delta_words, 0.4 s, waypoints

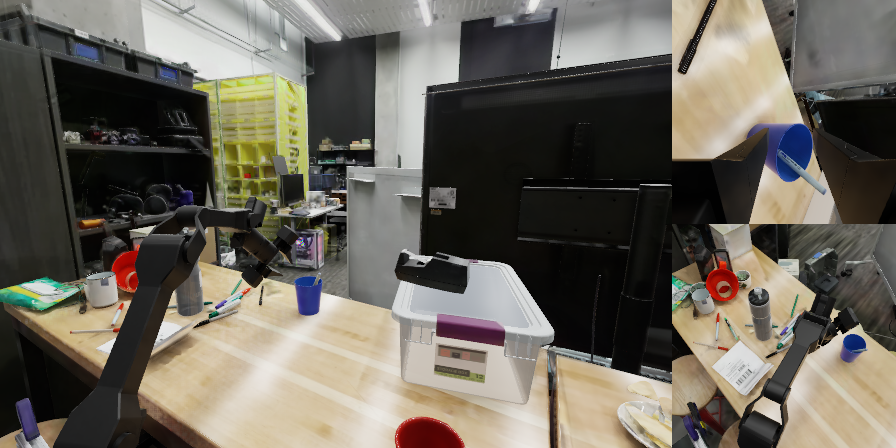R -149 307 909, 45 68 58, 62 -70 34, 40. Camera 442, 0 19 98, 100 0 0

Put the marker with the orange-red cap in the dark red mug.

R left 44 down 24 away 40 tipaway 13 cw 11 tipleft 18 open 1
